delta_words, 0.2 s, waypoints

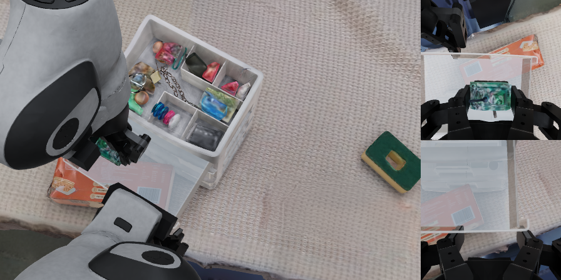R -85 711 102, 23 89 39, 86 1 -51, 65. L -146 626 202, -6 99 -11, -86 0 50, 46. Camera 854, 0 95 32, 100 0 0

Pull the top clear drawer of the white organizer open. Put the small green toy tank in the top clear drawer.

R right 0 tipaway 0 close 15 L right 5 down 52 near 2 tipaway 0 close 26
